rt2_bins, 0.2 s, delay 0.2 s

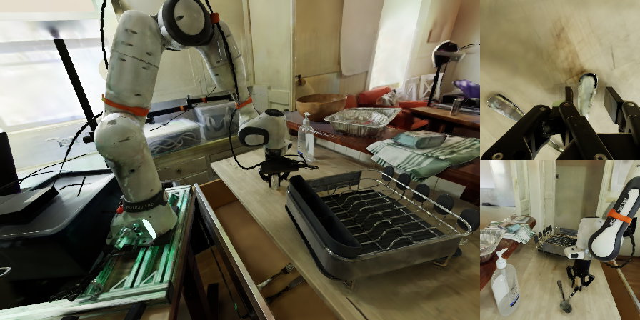R 467 189 14, 2 17 -99, -99 14 0, 38. Camera 286 -556 514, 5 90 -43, 99 -10 -11

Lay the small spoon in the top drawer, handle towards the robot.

0 128 128 128 128 128 128 156
